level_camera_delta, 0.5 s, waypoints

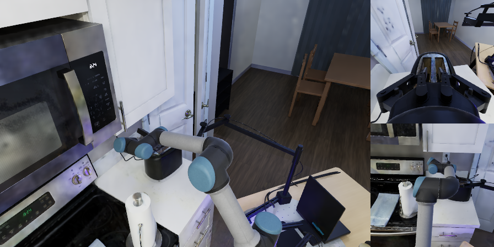R -159 904 1123, 57 50 65, 75 0 -66, 32. Camera 1121, 0 56 83, 100 0 0

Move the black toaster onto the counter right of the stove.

R518522517500499500501
